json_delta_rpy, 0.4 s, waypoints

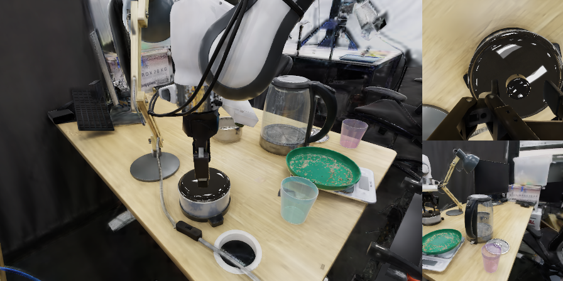R 528 270 88, 0 0 -100, -76 65 0, 56. Camera 209 526 406, 66 -58 -49, -67 -74 -2

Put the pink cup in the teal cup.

{"arm": {"position": {"x": -6.3, "y": -15.4, "z": 36.0}, "rotation": {"roll": 0.4, "pitch": -0.4, "yaw": -1.3}, "grip": 0.64}}
